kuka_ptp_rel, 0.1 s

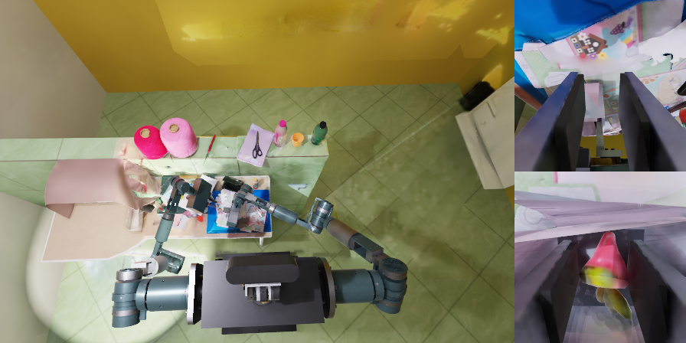R joints -49 112 26 -50 31 77 -15, 355 129 27, 5 19 -98, 97 -24 0, 27. L joints -99 -88 112 -106 -35 107 -109, 401 223 86, -12 -46 -88, 97 -25 0, 18. Camera 23 12 1379, 39 -2 -92, -4 -100 0

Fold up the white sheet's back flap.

R: PTP_REL {A1 0.20, A2 -0.59, A3 -0.06, A4 -1.68, A5 0.36, A6 1.08, A7 0.48}
R: GRIP(25.9)
L: GRIP(45.0)
